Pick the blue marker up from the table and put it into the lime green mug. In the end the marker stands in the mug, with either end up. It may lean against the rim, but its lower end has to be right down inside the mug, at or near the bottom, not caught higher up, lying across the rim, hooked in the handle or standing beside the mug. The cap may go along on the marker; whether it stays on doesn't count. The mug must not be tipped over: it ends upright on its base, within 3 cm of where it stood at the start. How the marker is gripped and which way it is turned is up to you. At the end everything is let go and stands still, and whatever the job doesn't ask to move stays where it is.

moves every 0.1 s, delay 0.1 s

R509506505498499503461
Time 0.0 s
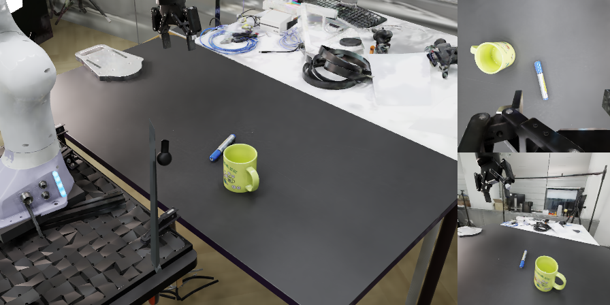C536 R470652566512596476427524564089e387540500

R518511510497498506461
R534526519494497510465
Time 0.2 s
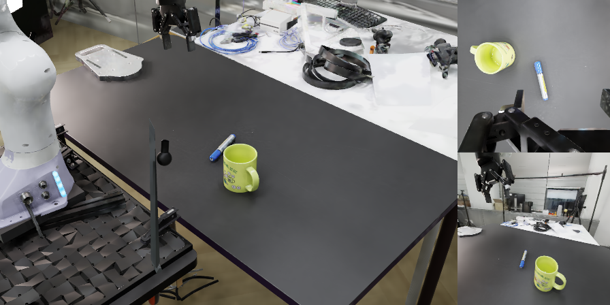C536 R470653566511596476427524564076e389540501

R549538526492496514474
R557551529490495516484
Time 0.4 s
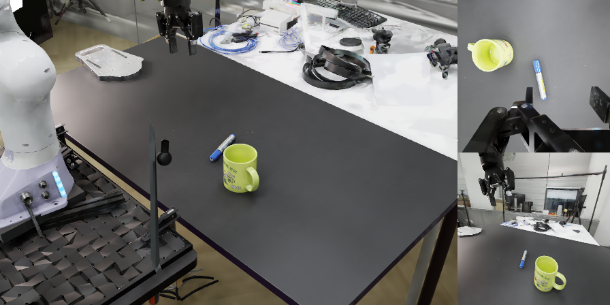C536 R474656569507596474424522562057e396541507

R560560531490495517493
R558566531489495516500
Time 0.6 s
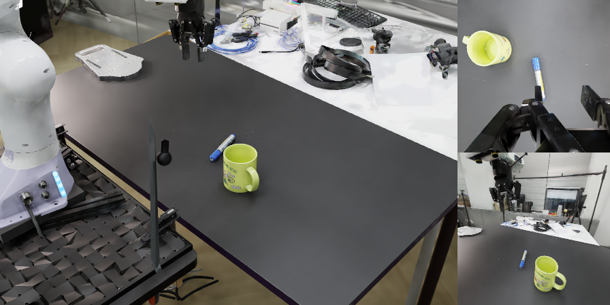C536 R481664573501596471421519559050e407544516

R555568530489495516500
R551569527490495515500
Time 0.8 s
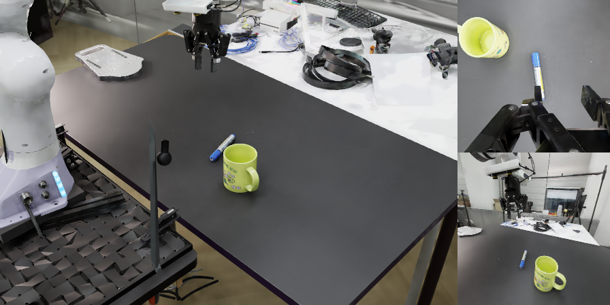C536 R488674577494594466419515557050e419550525

R549570525490495515500
R544572520490495515500
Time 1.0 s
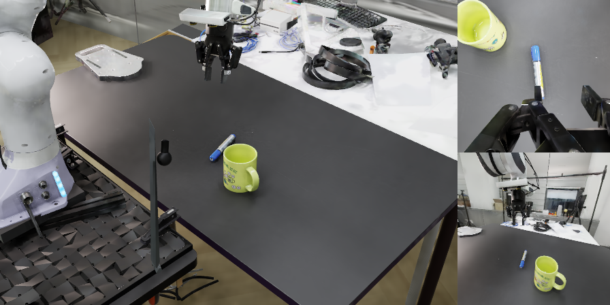C536 R494685580488592462417511554050e430559533

R540574516490494515500
R532569510491495514500
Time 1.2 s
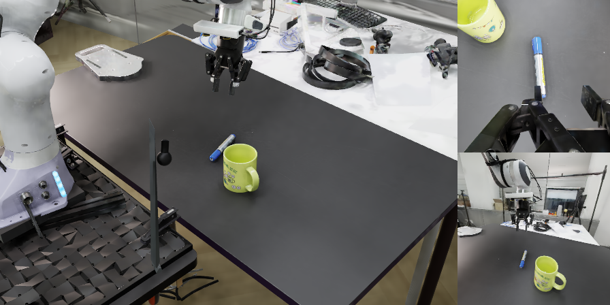C536 R498695583482589458415507552050e438569539

R525563506491495512500
R518547502493496510500
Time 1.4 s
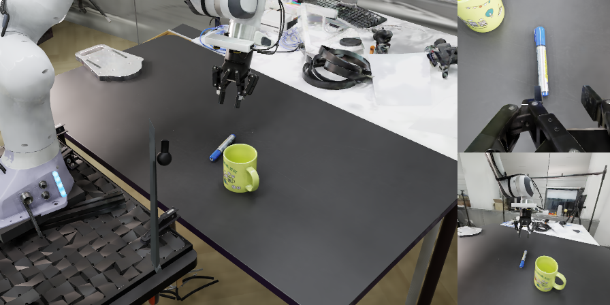C536 R501706583477586454414503550050e445579544

R514534500494496508500
R511517499496497505500
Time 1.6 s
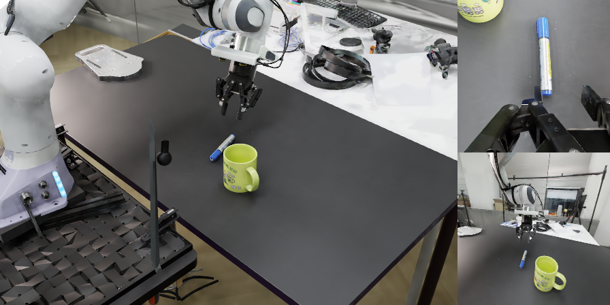C536 R501713583474583452413501549050e448587547

R510504499497498502500
R509497499
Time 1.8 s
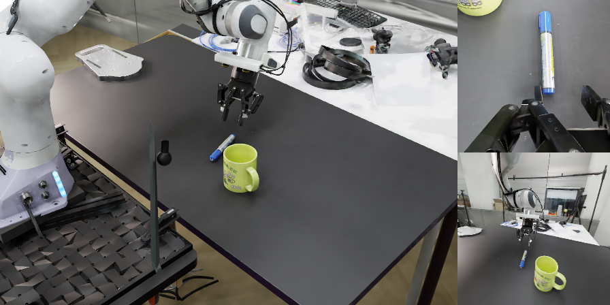C536 R502716583472583451412500548050e449591548

R507494499
R506494498
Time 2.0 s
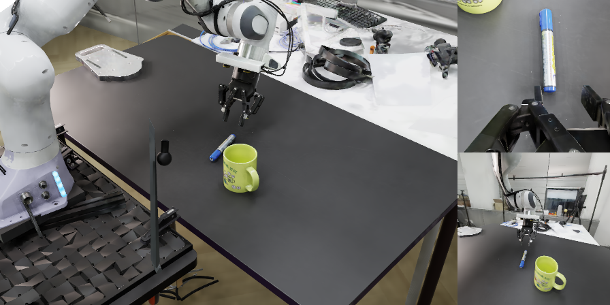C536 R503716584473583451413500548050e450591548

R505496497
R504498498
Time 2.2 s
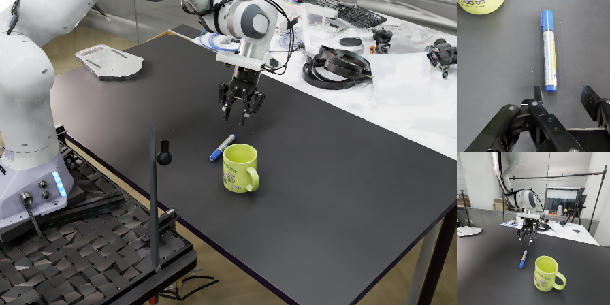C536 R503715584473582450412500548050e450591548

R503500499
R501501499
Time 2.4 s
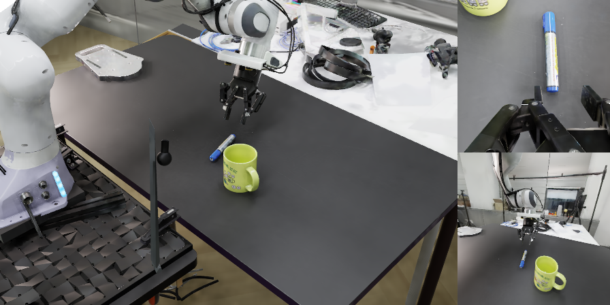C536 R504714583473582449412500547050e450592548

hold
hold
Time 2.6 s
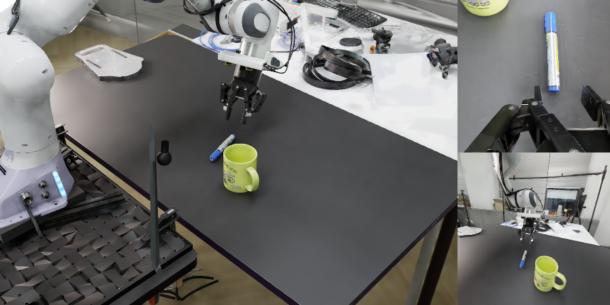C536 R504715583473582449412500547050e450592548

hold
hold
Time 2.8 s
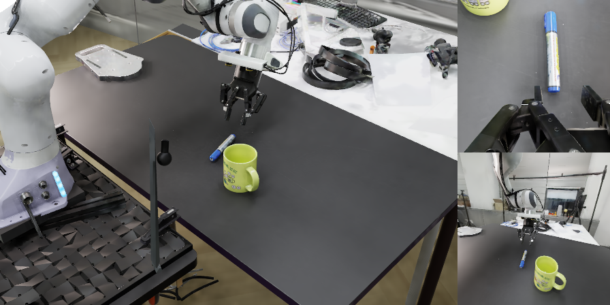C536 R504715583473582449412500547050e450592548

hold
R496507495
R493514490500499500500
R492516489
R491519488
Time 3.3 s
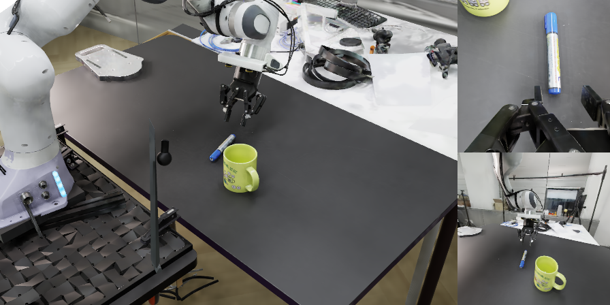C536 R503716582472581448412500547050e450593548

R492518489
R493516490
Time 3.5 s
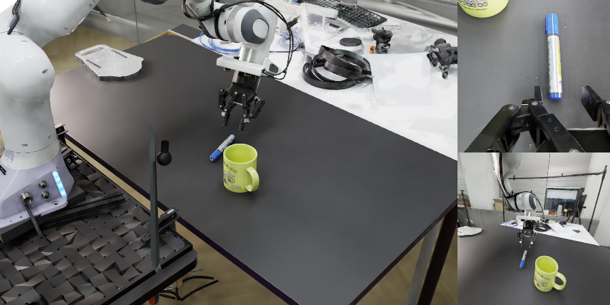C536 R502719580472581448412500547050e450593548

R493514492
R494512493
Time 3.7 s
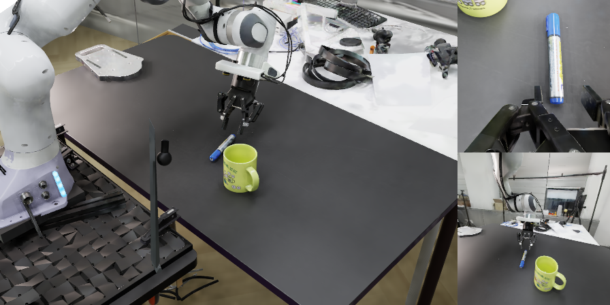C536 R501721579472580447411500546050e450593548

R495510494
R495510494
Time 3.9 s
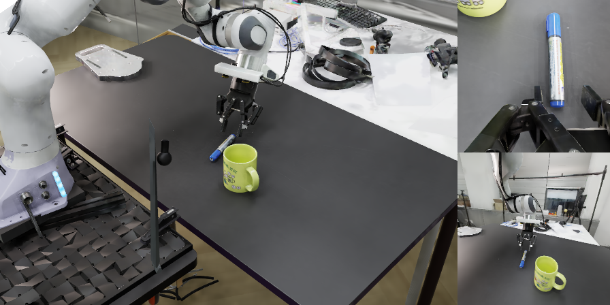C536 R501722578473580447411500546050e450593548

R495510494
R495510495
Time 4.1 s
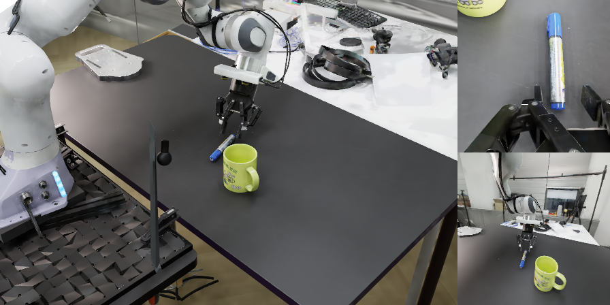C536 R501723577473580447411500546050e450593548

R496508496
R497506497
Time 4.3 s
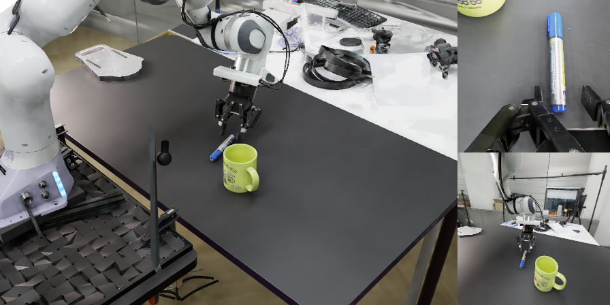C536 R500724577473580447411500546050e450593548

R498505498
R498504499
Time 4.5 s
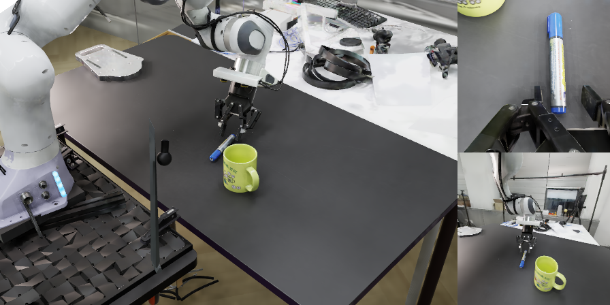C536 R500724577473581447411500546050e450593548

R497502498
R497500498
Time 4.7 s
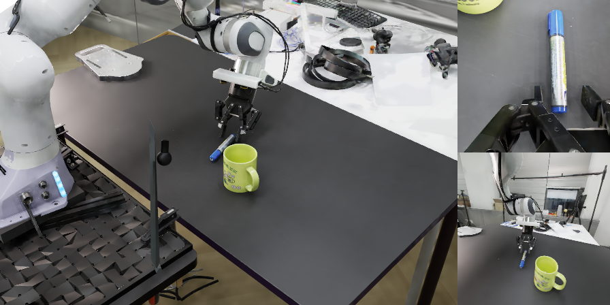C536 R500726577473581448411500546050e451593548

R498497499
R498495500
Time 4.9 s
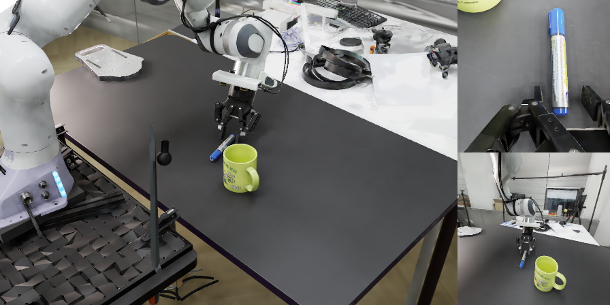C536 R500726576473582449411500546050e451593547

R498496501
R498496501
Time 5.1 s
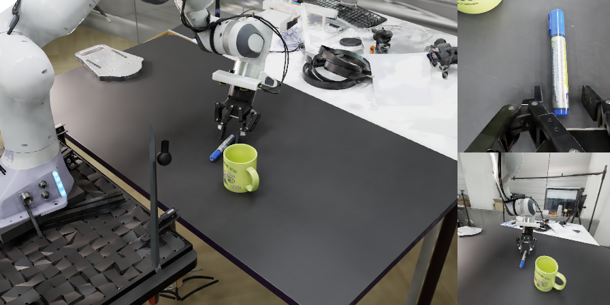C536 R500726576473582449411500546050e451593547

R498498502
hold
